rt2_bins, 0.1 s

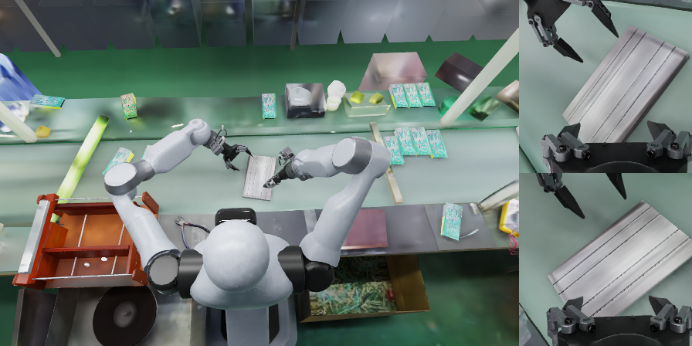R 449 -125 50, 21 42 -88, 67 -72 -18, 89. L 539 -17 66, -8 -62 -78, -49 70 -51, 90. Camera -157 -35 1247, 48 -3 -88, -5 -100 1

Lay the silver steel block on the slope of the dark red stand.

0 128 128 128 128 128 128 1 128 129 128 128 128 128 0
